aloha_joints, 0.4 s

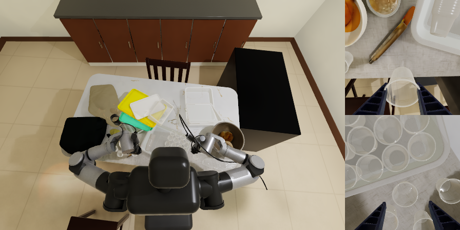R joints -29 -76 35 -138 -65 77 -74, 268 -219 90, 17 19 -97, 74 -67 0, 58. L joints -38 68 -34 -139 75 101 26, 224 222 119, 0 0 -100, -14 -99 0, 41. Camera 5 -23 1271, 41 -3 -91, -2 -100 2
[-0.656, 1.187, -0.586, -2.429, 1.307, 1.761, 0.461, 0.39, -0.504, -1.320, 0.609, -2.409, -1.128, 1.343, -1.286, 0.56]

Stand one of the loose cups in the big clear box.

[-0.972, 0.874, -0.845, -2.254, 1.264, 1.827, 0.225, 0.37, -0.504, -1.320, 0.609, -2.409, -1.128, 1.343, -1.286, 0.56]
